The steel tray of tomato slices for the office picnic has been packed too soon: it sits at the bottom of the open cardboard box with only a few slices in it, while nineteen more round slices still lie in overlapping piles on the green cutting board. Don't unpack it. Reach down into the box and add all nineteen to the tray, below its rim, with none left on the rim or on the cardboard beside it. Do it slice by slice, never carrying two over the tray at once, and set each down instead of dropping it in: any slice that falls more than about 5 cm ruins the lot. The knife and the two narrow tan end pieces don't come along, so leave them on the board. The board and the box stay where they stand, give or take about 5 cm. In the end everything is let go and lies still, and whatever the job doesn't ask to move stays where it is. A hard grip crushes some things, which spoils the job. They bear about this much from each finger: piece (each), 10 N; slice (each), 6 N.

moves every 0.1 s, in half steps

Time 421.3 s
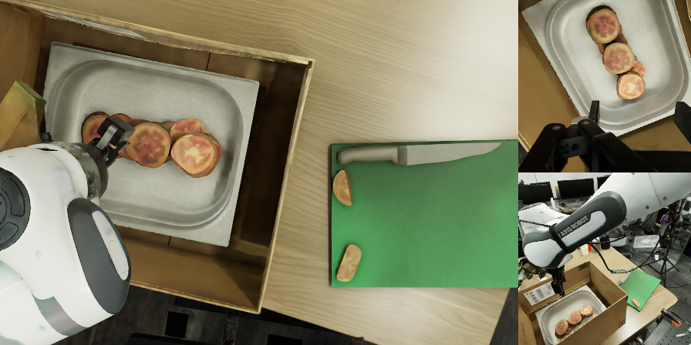C597 R441735227501600500560500580069e488636122

hold
hold
hold
hold
hold
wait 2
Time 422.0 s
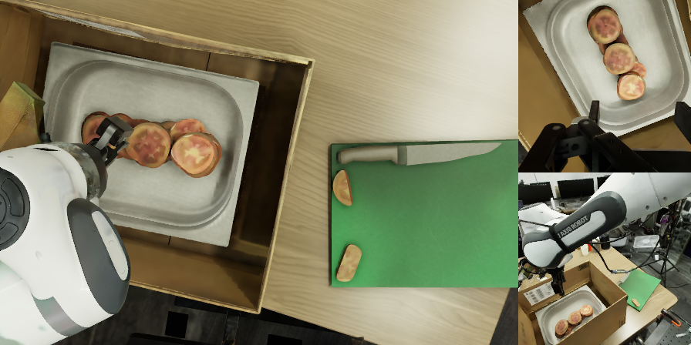C597 R441735227500600500559500581069e488636122

hold
hold
hold
hold
hold
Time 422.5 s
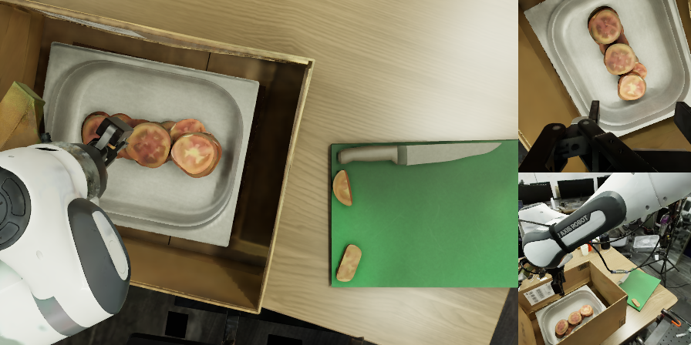C597 R440735227500600500559500581069e488636122

hold
hold
hold
hold
hold
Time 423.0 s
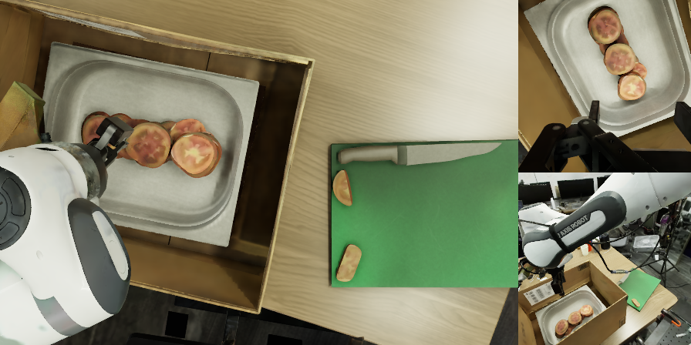C597 R440735227500600500559500581069e488636122

done
